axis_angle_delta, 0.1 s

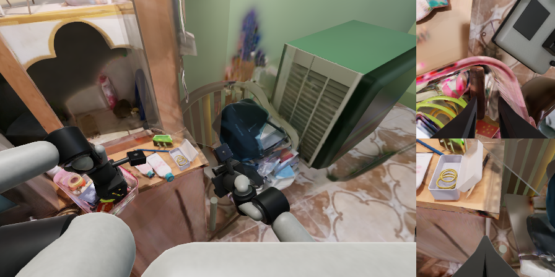R 448 46 33, 70 50 -50, 58 -81 0, 0. L 360 312 43, -4 -19 -98, -82 -56 14, 21. Base. Camera 66 61 578, 69 1 -72, 0 -100 -1

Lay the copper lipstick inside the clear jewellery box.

right position: 0.0 0.0 0.0
left position: 0.5 0.1 -0.1; rotation: 0.59 -0.81 -0.06 0.7; gripper: 2.1
base: 0.0 0.0 0.0
